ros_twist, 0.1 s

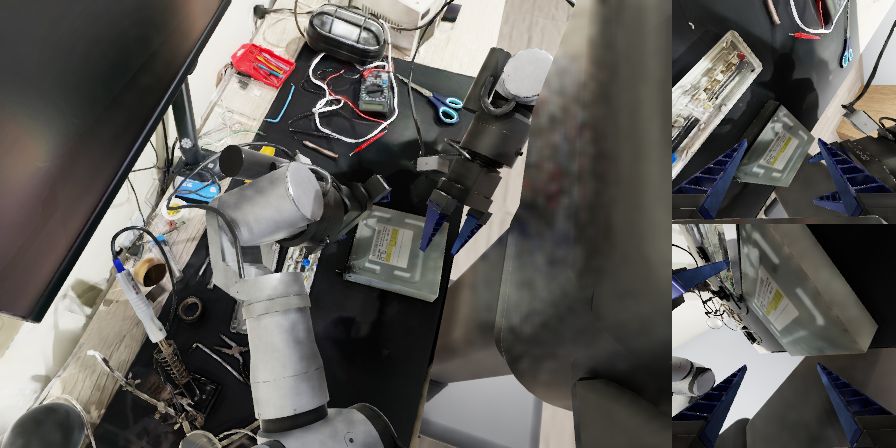R 82 -74 90, 22 76 -61, -59 -39 -70, 103. L 222 -90 91, -30 -52 -80, -55 -59 59, 103. Camera 179 201 690, 13 -40 -91, -95 -30 0

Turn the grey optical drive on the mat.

right_twist: {linear: {x: 0.015, y: 0.016, z: -0.092}, angular: {x: 0.00, y: 0.00, z: 0.00}}
right_gripper: {position: 0.103}
left_twist: {linear: {x: 0.012, y: -0.015, z: -0.088}, angular: {x: -0.03, y: -0.05, z: 0.00}}
left_gripper: {position: 0.103}
